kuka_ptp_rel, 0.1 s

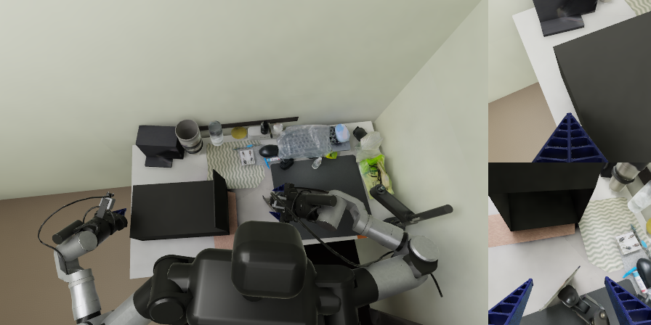R joints -37 -75 44 -135 -74 44 -115, 304 -72 209, 20 67 -71, 98 -10 19, 85. L joints 37 48 45 -107 90 63 133, 242 522 177, 62 -15 -77, -23 -97 0, 0. Camera 50 22 1359, 34 2 -94, 6 -100 0

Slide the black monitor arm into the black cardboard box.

R: PTP_REL {A1 0.97, A2 -2.11, A3 0.01, A4 1.44, A5 -0.07, A6 -0.42, A7 -2.67}
R: GRIP(89.4)
